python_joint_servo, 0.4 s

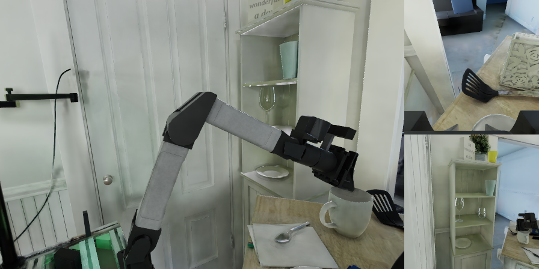R joints -20 113 85 4 0 0, 538 -197 114, 86 -31 -41, -34 -94 0, 38. Camera -77 -435 389, 52 83 -20, 84 -54 -4
arm.servo_j([-0.352, 1.973, 1.481, 0.075, -0.001, 0.000])
arm.gripper.move(0.038)

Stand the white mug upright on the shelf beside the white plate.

arm.servo_j([-0.351, 1.976, 1.435, 0.091, -0.009, -0.002])
arm.gripper.move(0.041)
